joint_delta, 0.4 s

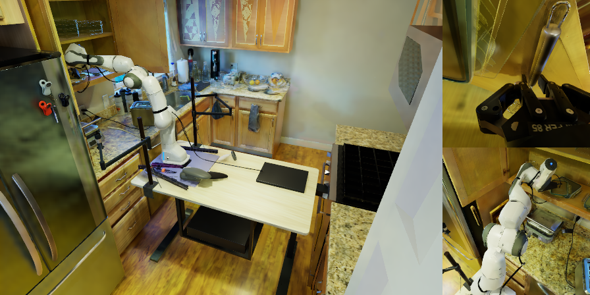R joints 15 17 -6 -73 27 124 -51, 751 219 530, 48 45 -75, -76 64 -11, 24. Camera -1023 1468 1090, 32 -80 -50, -93 -38 0

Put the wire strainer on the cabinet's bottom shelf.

R486510509514515497488510
